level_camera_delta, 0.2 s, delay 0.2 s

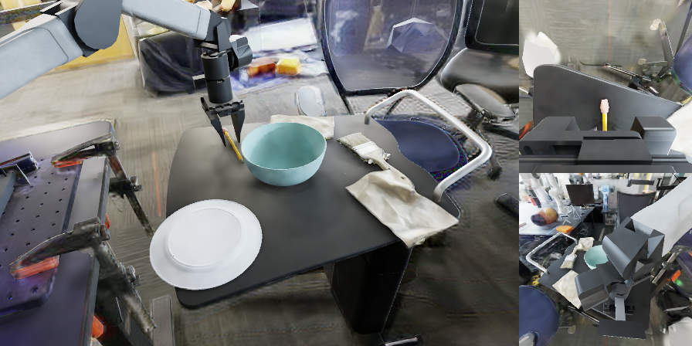R -100 410 648, 1 100 -3, 94 1 35, 33. Camera 422, -5 62 78, 100 7 0

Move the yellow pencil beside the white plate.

R498502500501499502467
